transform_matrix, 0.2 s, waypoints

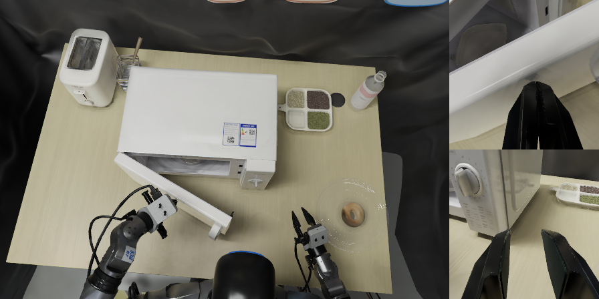R 244 -161 132, 90 42 -14, 42 -91 0, 26. L 225 190 235, 58 -49 -65, -75 -63 -20, 0. Camera 76 56 1138, 32 1 -95, 8 -100 1
right matrix: 0.132 0.425 0.896 0.244 0.059 -0.905 0.421 -0.161 0.990 -0.003 -0.144 0.132; gripper: 0.026
left matrix: 0.307 -0.752 0.583 0.225 -0.607 -0.627 -0.488 0.190 0.733 -0.204 -0.649 0.235; gripper: 0.000

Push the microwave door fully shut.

right matrix: 0.132 0.425 0.896 0.244 0.059 -0.905 0.420 -0.161 0.990 -0.003 -0.144 0.132
left matrix: 0.239 -0.751 0.616 0.260 -0.628 -0.603 -0.491 0.167 0.740 -0.269 -0.616 0.235
